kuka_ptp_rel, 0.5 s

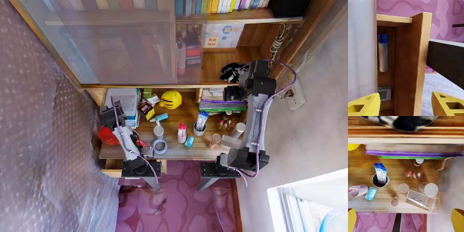R joints -13 77 97 -84 -6 -12, 271 -255 478, 45 0 -89, 1 -100 0, 93. L joints 25 121 20 -8 3 110, 81 241 42, -28 -19 -94, -95 -8 30, 48. Camera -195 22 1166, 46 2 -89, 1 -100 -1

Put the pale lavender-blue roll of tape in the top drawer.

L: PTP_REL {A1 -14.24, A2 -7.58, A3 1.62, A4 -6.81, A5 7.75, A6 -9.06}
L: GRIP(48.6)
